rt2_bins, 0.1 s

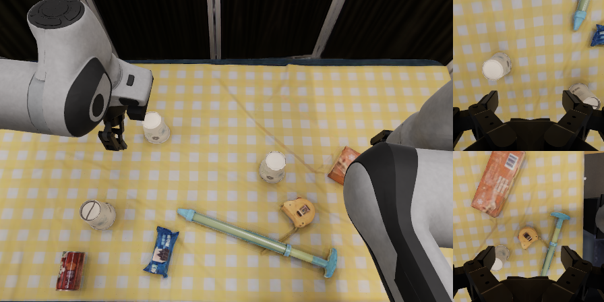R 329 -258 295, -1 0 -100, -100 3 1, 85. L 445 232 222, -2 1 -100, -100 3 2, 85. Camera 150 -12 872, 37 3 -93, 8 -100 0

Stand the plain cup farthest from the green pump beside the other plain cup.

0 128 128 128 128 128 128 0 138 127 121 128 128 128 0
